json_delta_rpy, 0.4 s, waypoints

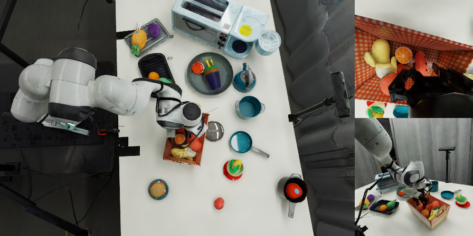R 579 -98 43, -2 3 -100, 1 100 3, 60. Camera 518 -342 1285, 1 23 -97, 100 -4 0

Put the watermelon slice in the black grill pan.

{"arm": {"position": {"x": 7.5, "y": -3.2, "z": -4.6}, "rotation": {"roll": -1.5, "pitch": -0.9, "yaw": -0.5}}}
